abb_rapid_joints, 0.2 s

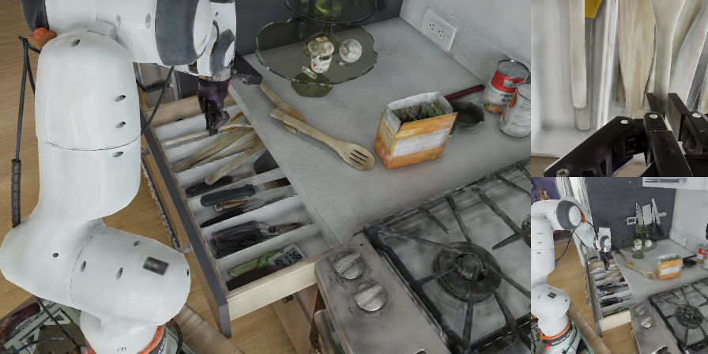R joints 24 22 6 -118 4 136 -136, 488 297 -42, -11 3 -99, -32 -95 1, 11. Camera -99 -367 762, 51 42 -75, 65 -76 1
MoveAbsJ [24.1,22.0,5.8,-118.1,3.7,136.4,-135.7], vmax, fine, tool0;
g_MoveTo 11.1;

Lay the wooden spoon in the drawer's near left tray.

MoveAbsJ [26.1,23.4,3.9,-120.4,-2.6,144.4,-132.0], vmax, fine, tool0;
g_MoveTo 0.0;
